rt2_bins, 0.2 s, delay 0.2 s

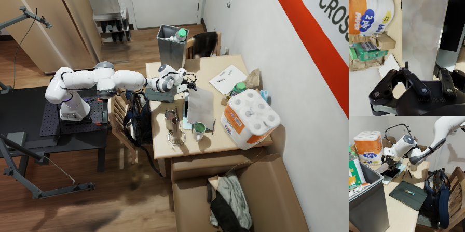R 877 22 132, 65 -11 -75, -74 13 -66, 58. Camera 608 -884 1504, 6 46 -89, 99 -13 1

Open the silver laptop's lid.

0 145 125 143 126 117 128 90
